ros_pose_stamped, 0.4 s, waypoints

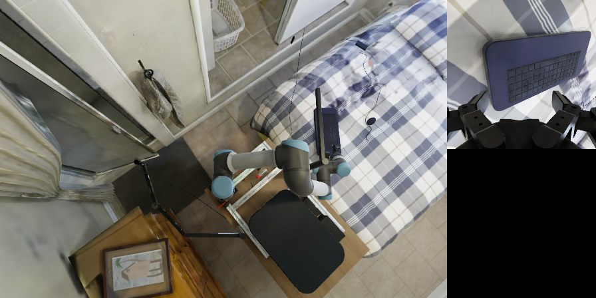R -277 -729 101, 27 -53 -80, 63 -53 56, 85. Camera -54 38 1544, 17 -14 -97, -63 -77 0
pose: {position: {x: -0.2772, y: -0.7289, z: 0.1008}, orientation: {x: 0.875, y: 0.369, z: 0.022, w: 0.312}}
gripper: {position: 0.0848}

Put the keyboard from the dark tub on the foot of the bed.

pose: {position: {x: -0.2771, y: -0.7288, z: 0.1067}, orientation: {x: 0.873, y: 0.368, z: 0.025, w: 0.319}}
gripper: {position: 0.0850}
